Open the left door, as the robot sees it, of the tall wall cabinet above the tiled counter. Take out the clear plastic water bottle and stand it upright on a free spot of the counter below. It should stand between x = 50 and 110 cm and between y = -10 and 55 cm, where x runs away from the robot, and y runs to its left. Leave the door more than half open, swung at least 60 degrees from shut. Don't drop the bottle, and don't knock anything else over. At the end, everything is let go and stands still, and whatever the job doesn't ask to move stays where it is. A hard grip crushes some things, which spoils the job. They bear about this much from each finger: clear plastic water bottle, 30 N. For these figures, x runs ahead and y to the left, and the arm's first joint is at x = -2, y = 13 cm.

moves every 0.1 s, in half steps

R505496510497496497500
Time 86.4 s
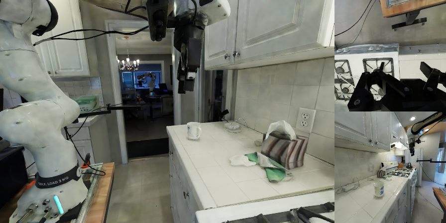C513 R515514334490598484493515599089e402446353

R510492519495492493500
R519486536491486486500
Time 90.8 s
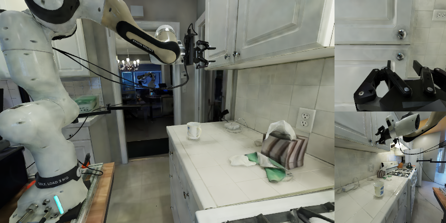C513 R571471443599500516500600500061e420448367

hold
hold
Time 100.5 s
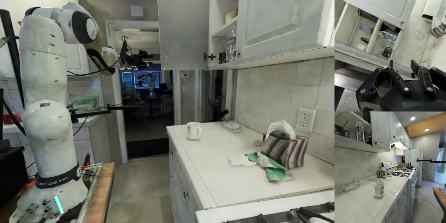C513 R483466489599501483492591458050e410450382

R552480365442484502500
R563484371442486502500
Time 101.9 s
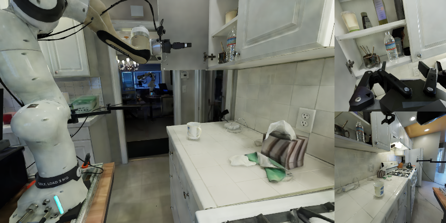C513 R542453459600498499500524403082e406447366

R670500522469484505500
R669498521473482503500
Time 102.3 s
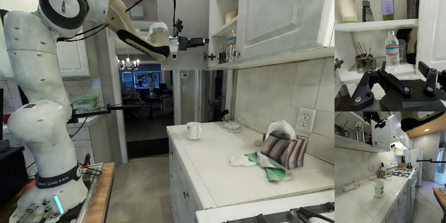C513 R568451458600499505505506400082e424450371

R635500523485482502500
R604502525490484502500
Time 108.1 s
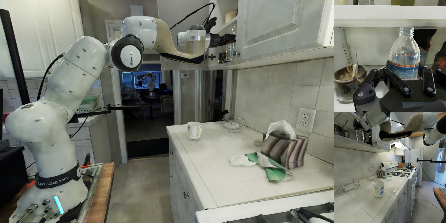C513 R608449466599500514514500401065e462478385

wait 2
R486500498
R474500496
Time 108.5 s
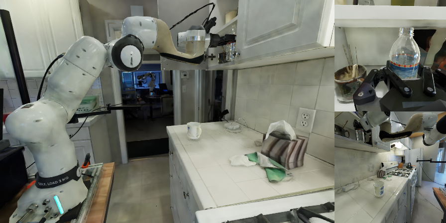C513 R608449466599500514514500401065e462477385

R448500492
R426502488
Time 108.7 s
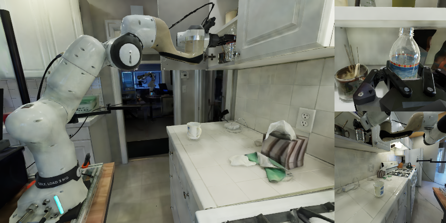C513 R606448467599500514514500401065e460475384

R405502480
R392504469
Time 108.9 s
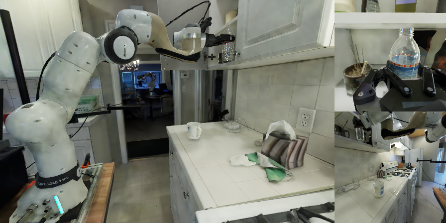C513 R602448468599500515515500401065e457472383

R380510458
R369516449
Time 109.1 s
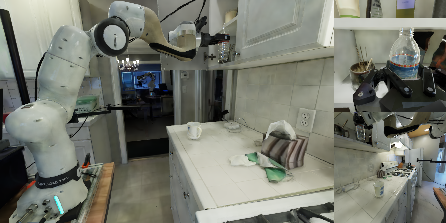C513 R594446468599500516516500401065e449464380

R357532435
R348546422500506503500
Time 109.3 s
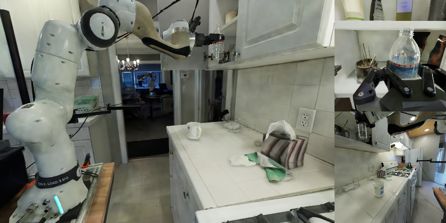C513 R585447467599500516516500401065e441458377

R352574404502508501500
R361596388502508501500
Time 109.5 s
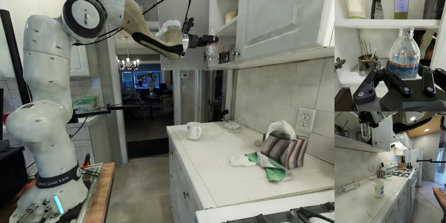C513 R576450464599500515515500401065e432453373

R387622377502508501500
R412638370502510501500
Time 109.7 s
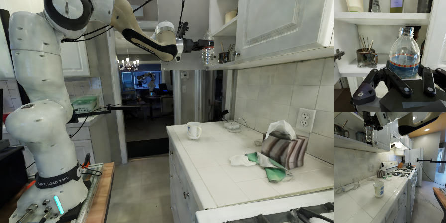C513 R569458458599500514514499401065e424450370

R439646369502510501500
R458650372503508500500
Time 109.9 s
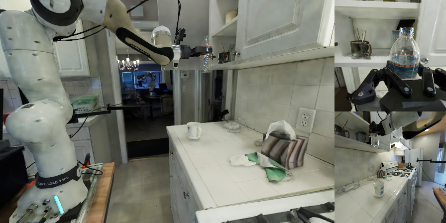C513 R566468450599501512512499401065e419448368

R470648377503506500500
R476644383503506500500
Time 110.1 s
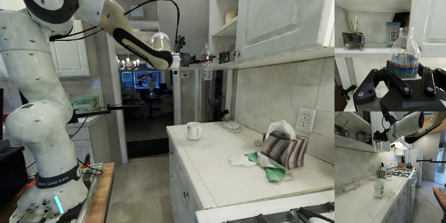C513 R565479443600501510510498401065e417448366

R477640387504506501500
R476638391506506500500
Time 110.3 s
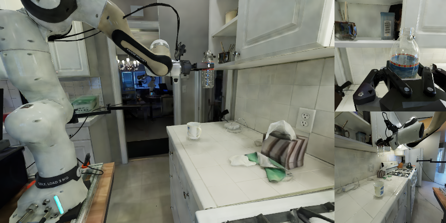C513 R565489437600501508508498400065e417448366

R475636392506504500500
R476638394506504500500
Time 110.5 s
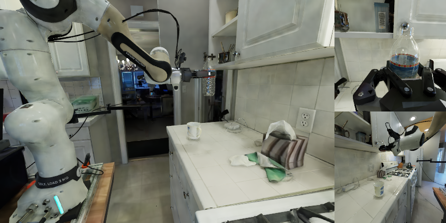C513 R565496432600501507507498400065e417448365

R478640398
R480642402506502500500
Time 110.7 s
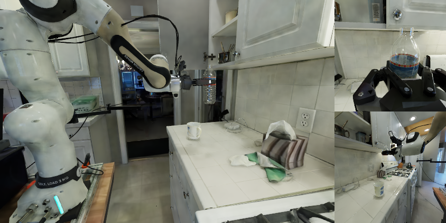C513 R564508424600500505505498400065e418448365

R483648413506502500500
R485656423
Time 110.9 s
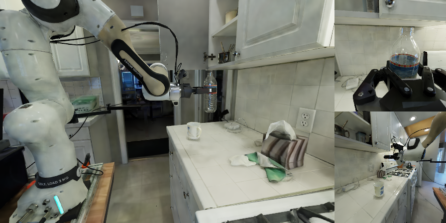C513 R563515419600500504504498400065e419448365

R489662437
R489666445506500502500
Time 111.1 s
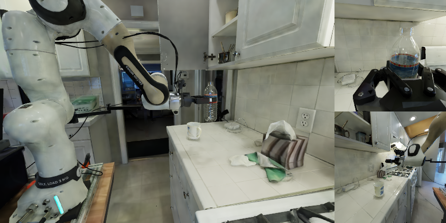C513 R563529414600499502502498400065e425449367

R493666457
R494666465506498502500
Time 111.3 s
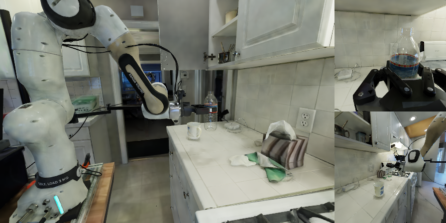C513 R562540411600500501501498400065e431452369

R496654475506496502500
R497644482506496502500
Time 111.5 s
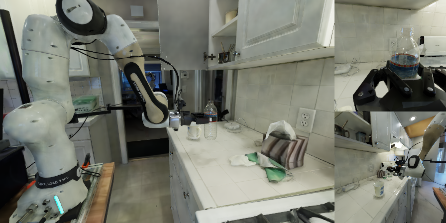C513 R562551410600500501501497400065e438455371

R496622486506496502500
R498602490507496501500
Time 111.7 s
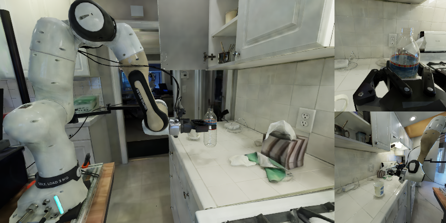C513 R561560409600500500500497400065e443458373

R500574494507494501500
R501556498507494501500
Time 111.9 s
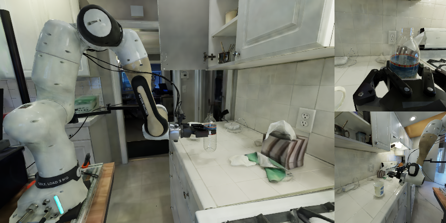C513 R561565409600500500500497400065e447461374

R501542498507494501500
R501534498507494501500
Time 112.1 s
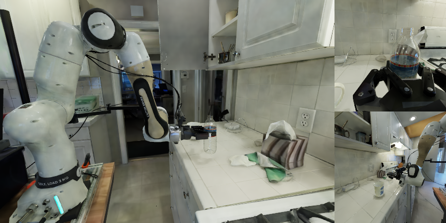C513 R562567409600500500500497400065e449462375

R500524497507494501500
R498518496507494501500e504506511
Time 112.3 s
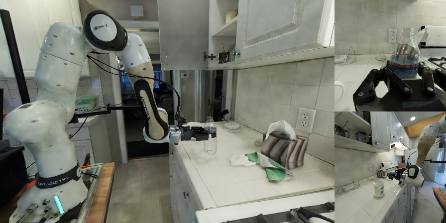C513 R562568409600500500500497400065e450463375

R498514496507494501500e499502510
R495512496507494501500
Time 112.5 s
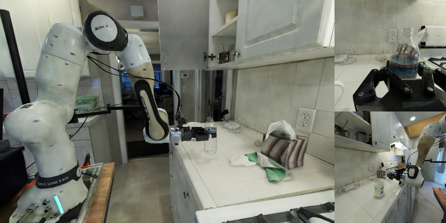C513 R562568409600499500500497400065e450463376

R495512496506494502500
R497512495506494502500
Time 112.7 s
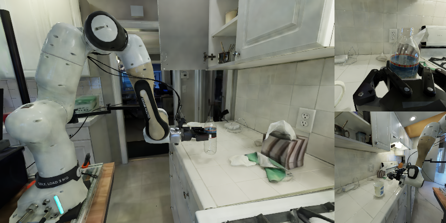C513 R562569409600499501501498400065e450463376

R497512492506496502500
R495510493
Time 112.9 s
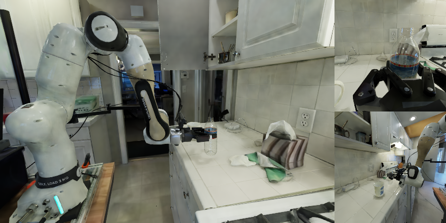C513 R562569409600499502502500400065e450464377

R494506498
R493502502
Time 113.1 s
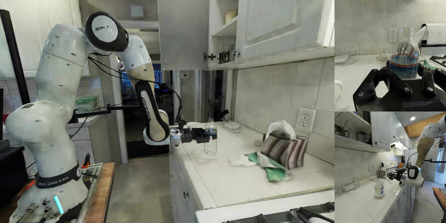C513 R562570408600500502502500400065e450464377

R493500502
R494500500
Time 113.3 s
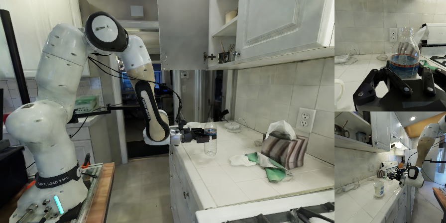C513 R562570409600500503503500400065e450464377

R496500499
R497500497
R497498497
hold
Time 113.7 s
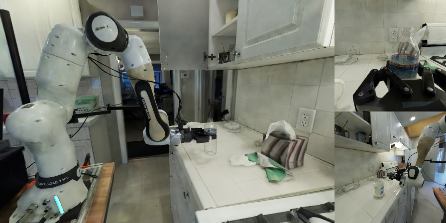C513 R562570409600500503503500400065e450464377

hold
hold
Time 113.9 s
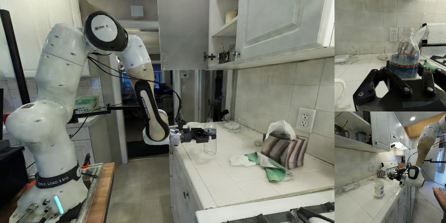C513 R562570409600500503503500400065e450463377

hold
hold
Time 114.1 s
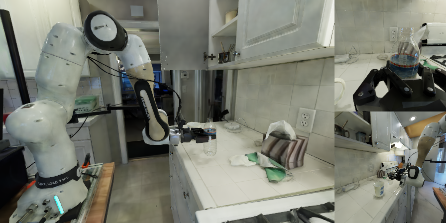C513 R561570409600501503503500400065e450463376

hold
hold
R503498500500500500521
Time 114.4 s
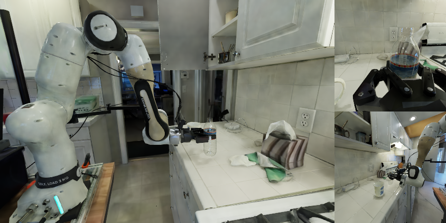C513 R561570409600501503503500400065e450463376

R503498500500500500521
R503498500500500500519
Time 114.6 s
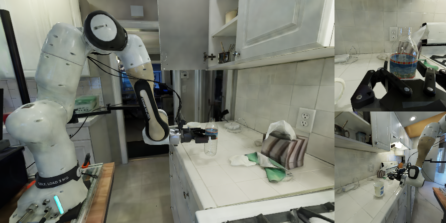C513 R561570408600501503503500400079e450463376

R503498500498500499510
R484498500
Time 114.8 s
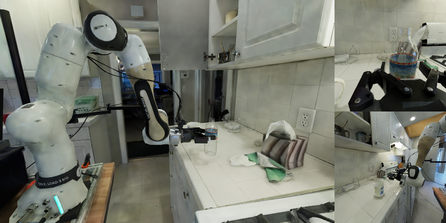C513 R561570408600501503503500400086e450463376

R465498501
R435496498
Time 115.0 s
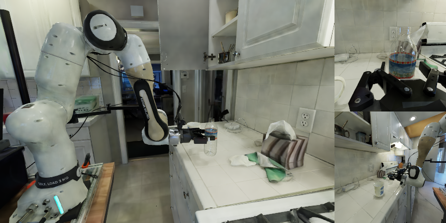C513 R560571408600502503503500400085e449463376

R412492500
R409486500
